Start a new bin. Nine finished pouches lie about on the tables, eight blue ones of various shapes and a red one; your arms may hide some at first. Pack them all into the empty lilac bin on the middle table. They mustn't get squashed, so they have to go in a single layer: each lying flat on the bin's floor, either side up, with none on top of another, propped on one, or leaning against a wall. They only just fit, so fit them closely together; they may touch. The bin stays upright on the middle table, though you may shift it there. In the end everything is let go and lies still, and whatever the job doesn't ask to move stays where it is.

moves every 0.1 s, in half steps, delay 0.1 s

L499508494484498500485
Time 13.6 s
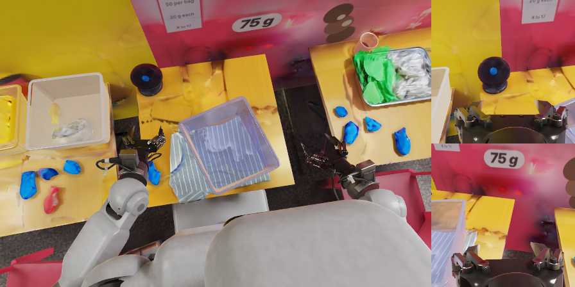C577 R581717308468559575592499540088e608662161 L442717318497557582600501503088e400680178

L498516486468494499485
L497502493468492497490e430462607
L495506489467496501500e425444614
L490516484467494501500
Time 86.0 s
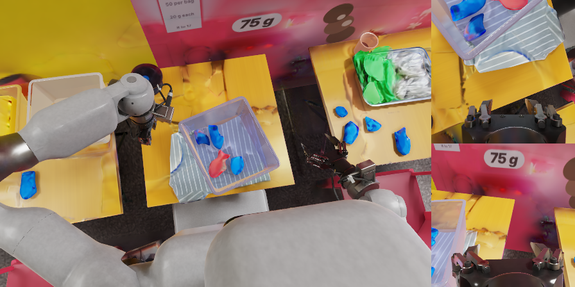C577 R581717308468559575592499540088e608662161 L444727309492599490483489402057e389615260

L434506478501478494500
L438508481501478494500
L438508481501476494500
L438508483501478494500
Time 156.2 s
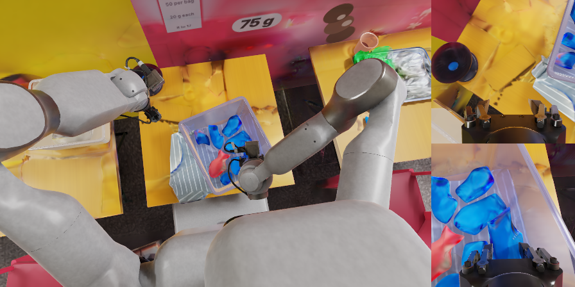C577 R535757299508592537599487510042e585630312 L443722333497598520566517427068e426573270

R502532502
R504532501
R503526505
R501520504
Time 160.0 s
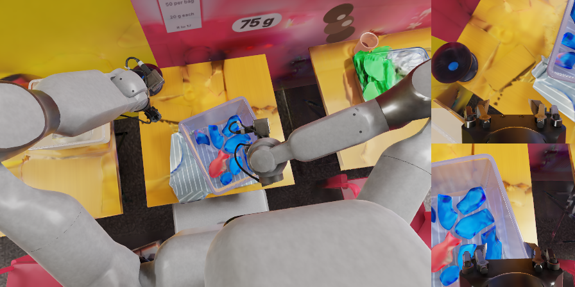C577 R541726304510595530598485515064e606608300 L443722333497598520566517427068e426573270

R565498526494498499500e587504432
R565502526496498501500
R567508528496500501500
R567512524
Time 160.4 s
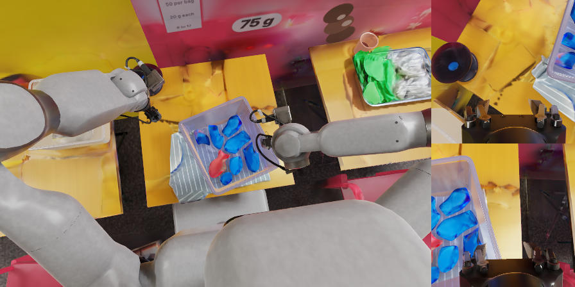C577 R554725309509596527597486519064e624608286 L443722333497598520566517427068e426573270

R567514526496500501500
R568518522494498501500
R567520524
R565520524496502501500
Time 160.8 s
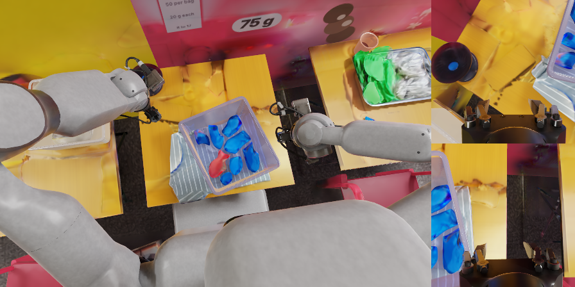C577 R567728314508597524597487521064e636611272 L443722333497598520566517427068e426573270

R566520522494500501500
R567520526496500501500
R566522522
R568522522496500501500
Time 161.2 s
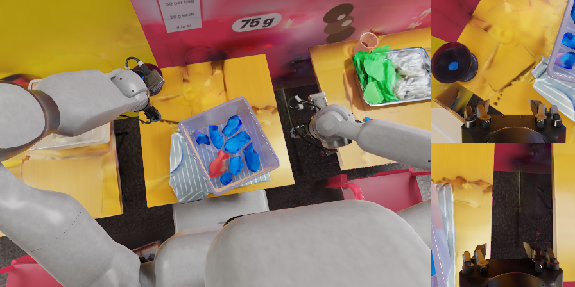C577 R580732318506598521597489523064e642615261 L443722333497598520566517427068e426573270

R566522520e511502469
R571520524496500501500e500474488
R572520522
R577520527496500497500
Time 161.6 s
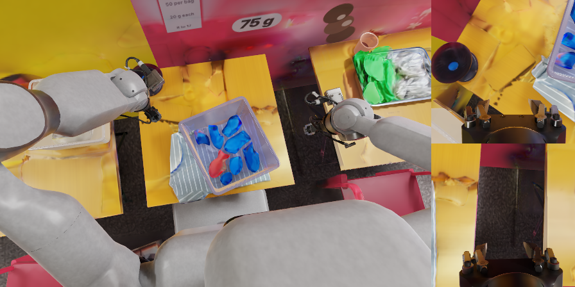C577 R592737322504598518596492525064e644614256 L443722333497598520566517427068e426573270

R574522519494500499500e485456518
R578520521496500499500e486462516
R576522521498500500500
R576522521496500499500
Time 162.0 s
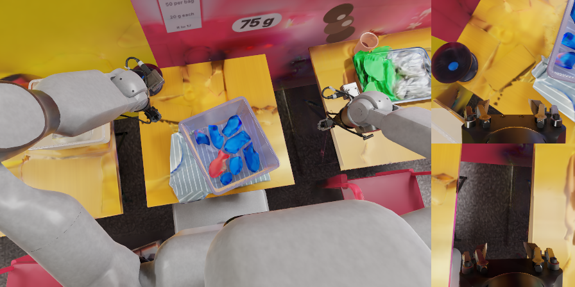C577 R604740326503599515596493527064e642608258 L443722333497598520566517427068e426573270

R574524517e487480522
R577524515498500500500e482472530
R577522511498498500500
R579522511498498500500
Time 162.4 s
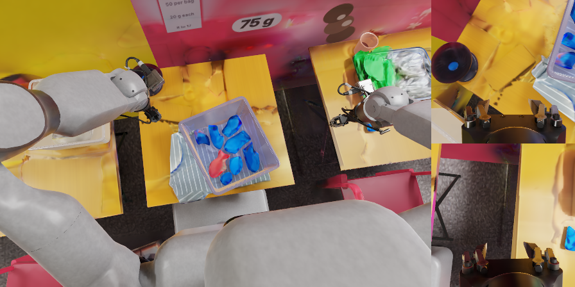C577 R619745331501599513596495528064e640604262 L443722333497598520566517427068e426573270

R577520511e484488526
R577522509502500502500e481486532
R578520505
R581522500500498500500
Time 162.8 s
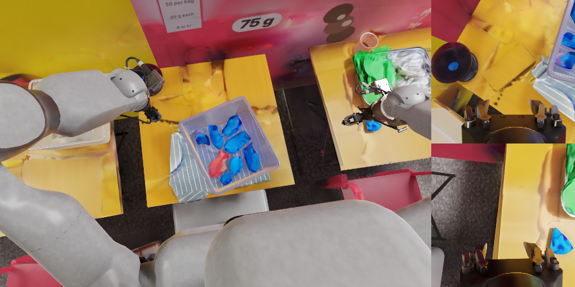C577 R633749333499599514595497530064e638603266 L443722333497598520566517427068e426573270

R576520503504498503500
R579520501504500503500e496512514
R577522499504498501500e495516518
R579522499504498501500
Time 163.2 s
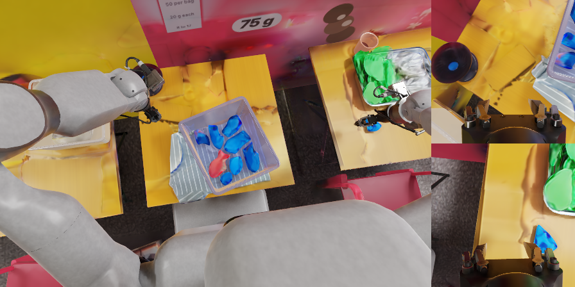C577 R647753334496599517595499532064e638607267 L443722333497598520566517427068e426573270

R575526499504498503500
R577526501504498501500
R569526500504498501500
R561524499504500501500
